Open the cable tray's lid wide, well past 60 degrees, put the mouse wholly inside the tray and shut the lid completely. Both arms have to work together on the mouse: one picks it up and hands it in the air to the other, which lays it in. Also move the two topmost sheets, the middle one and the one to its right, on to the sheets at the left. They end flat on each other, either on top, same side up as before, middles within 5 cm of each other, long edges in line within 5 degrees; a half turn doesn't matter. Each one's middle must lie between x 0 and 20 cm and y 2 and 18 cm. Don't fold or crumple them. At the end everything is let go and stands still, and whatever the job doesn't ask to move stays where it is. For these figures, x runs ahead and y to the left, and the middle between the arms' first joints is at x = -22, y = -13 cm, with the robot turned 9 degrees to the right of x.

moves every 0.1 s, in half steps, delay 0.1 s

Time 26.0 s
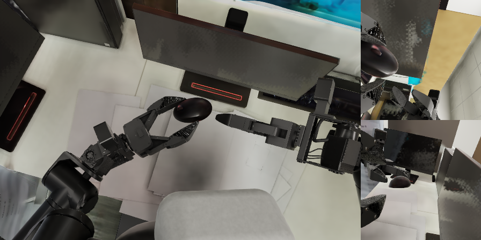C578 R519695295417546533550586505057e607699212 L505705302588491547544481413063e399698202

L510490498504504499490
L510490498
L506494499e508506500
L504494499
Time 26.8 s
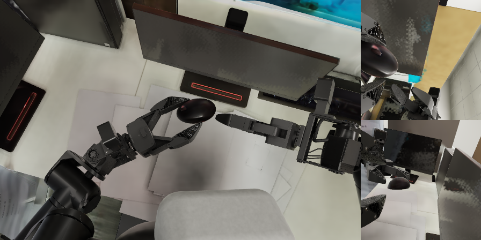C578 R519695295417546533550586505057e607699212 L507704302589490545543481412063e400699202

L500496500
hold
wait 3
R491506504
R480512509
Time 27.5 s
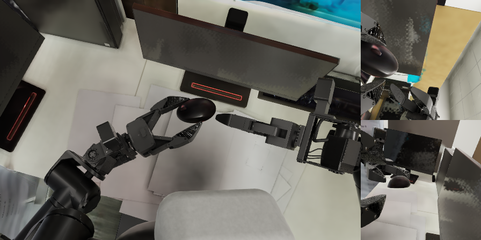C578 R518695295418546533550586505057e606700213 L507703302589490545543482411063e400699202

R476514510
R476512512
R485508508
R485508506
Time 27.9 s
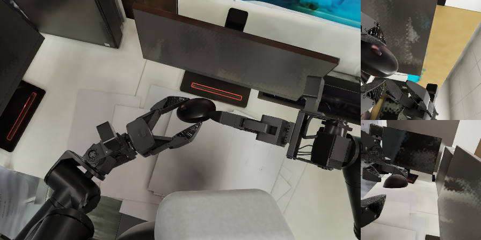C578 R514698297417546533550586505057e603702215 L507703302589490545543482411063e400699202

R484508508
R482508509
R485508508
R485508508
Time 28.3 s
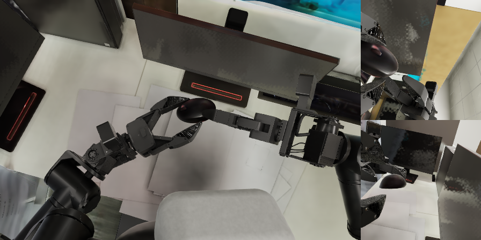C578 R511700299418546533550586505057e601703216 L507703302589490545543482411063e400699202

R487506505
R489504505
R491504506
R491504506
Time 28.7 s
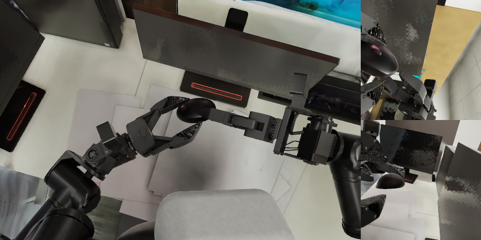C578 R509701300418546533550586505057e599704217 L507703302589490545543482411063e400699202

R491504504
R493502504
R493502504
R493504504
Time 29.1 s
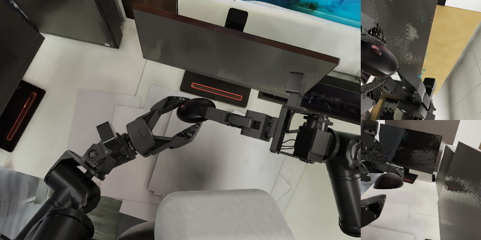C578 R507702301418546533550586505057e598705218 L507703302589490545543482411063e400699202

R491504504
R491504504500500502500
R493502504
R493504504
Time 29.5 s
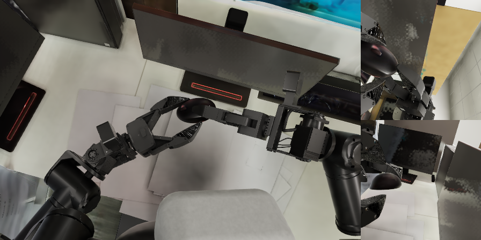C578 R506703302417545533550587505057e597705219 L507703302589490545543482411063e400699202

R492506502
R490504502
R494502501
hold
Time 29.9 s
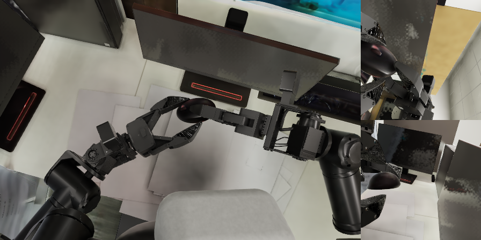C578 R504704302417545533550587505057e596706219 L507703302589490545543482411063e400699202

hold
hold
hold
R500500500502500500460
R500500500502500500460
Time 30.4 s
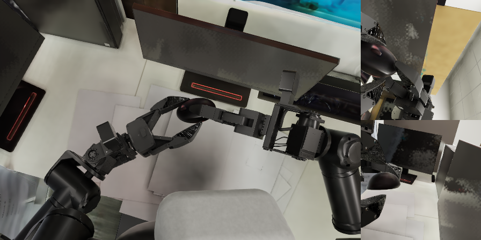C578 R504704303417545533550587506050e596706219 L507703302589490545543482411063e400699202

R500500500500498500466
R500502500500500500480
R500500500500500500480
R500500500500500500480
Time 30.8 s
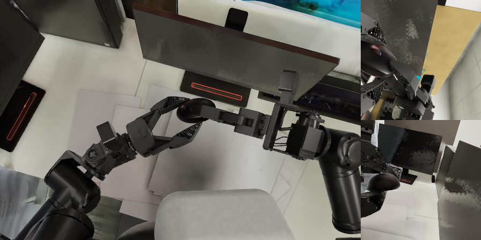C578 R504704302417545533550587506036e596706219 L507704302589490545543482411063e400700202

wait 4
L500498500500502498514
L500498500500502500507
L500500500500500500505
hold
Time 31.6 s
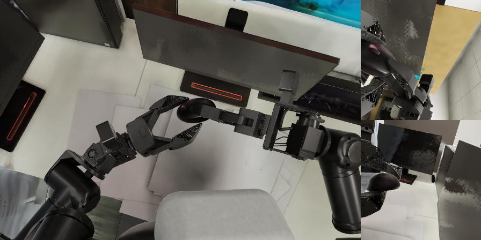C578 R504704303417545533550587506036e596706219 L507703302589489545542482411069e400700202

hold
hold
L500502500500500500523
L500502500500500500523
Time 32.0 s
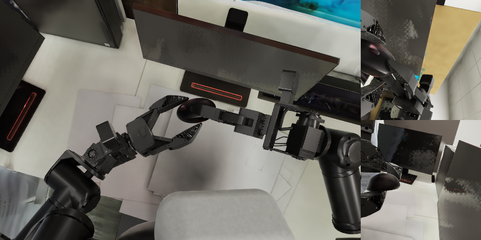C578 R504704303417545533550587506036e596706219 L507703302589489545542482411073e400700202

L500502500500500500519
L500500500500500500508
hold
hold
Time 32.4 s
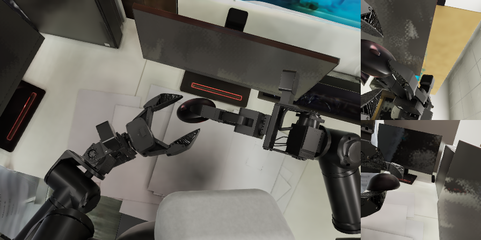C578 R504704303417545533550587506036e596706219 L507703302589489545543482411092e399699201

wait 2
L474498486
L446496474
L435498473
L454500483
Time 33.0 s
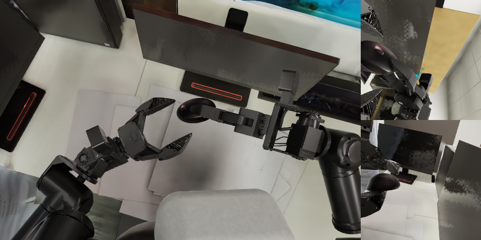C578 R504704303417545533550587506036e596706219 L499702298589489545542481411092e397694198

L461500485
L463496484
L466498486
L472498488
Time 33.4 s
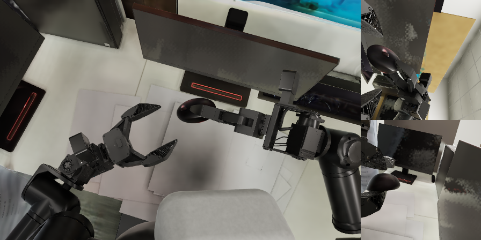C578 R504704303417545533550587506036e596706219 L492702295589489545542481411092e394688193

L477498491
L480498495
L484498496
L484498496
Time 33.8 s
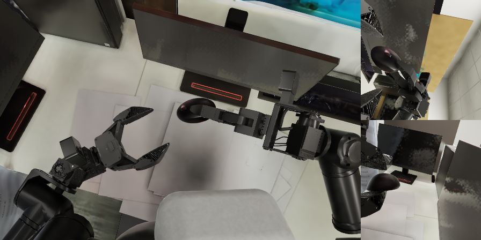C578 R504704303417545533550587506036e596706219 L488702293589489545542481411092e393685190

L484498496
L484500496
L489500497
L494500500
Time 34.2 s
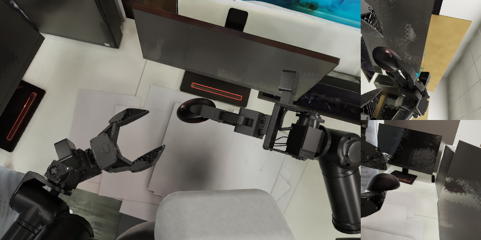C578 R504704303417545533550587506036e596706219 L486702292589489545542481411092e392684189

hold
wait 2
R510510506500504498490e502500493
R542536520499514496490e512500472
R587572534498526490490e524498447
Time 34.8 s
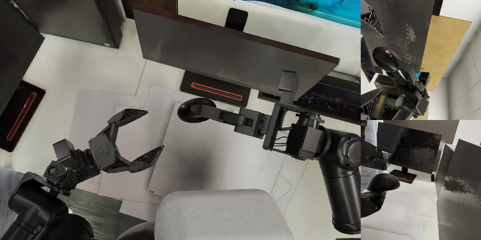C578 R507707304419546536551586505036e597706216 L486702292589489545542482411092e392683189

R634606541498538482490e532494424
R674628535498544474490e538486406
R706640515498542468490e543474399
R725636493499538461490e543462399
